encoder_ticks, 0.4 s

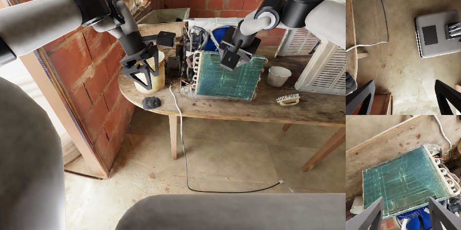R joints -56 45 -37 -102 -36 -23 -78, 603 -130 328, 41 6 -91, 45 86 25, 55. L joints -60 58 -43 -114 11 31 -87, 486 128 333, -11 -36 -93, -98 18 5, 74. Torso joints 664. Base. Camera 60 59 612, 70 2 -71, 0 -100 -2
1412,2564,1624,891,1642,1785,1158,55,1361,2712,1561,753,2177,2406,1058,74,664,0,0,2048

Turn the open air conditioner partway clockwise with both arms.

1412,2564,1624,891,1642,1785,1158,55,1361,2712,1562,753,2177,2406,1058,74,664,16,-12,2051
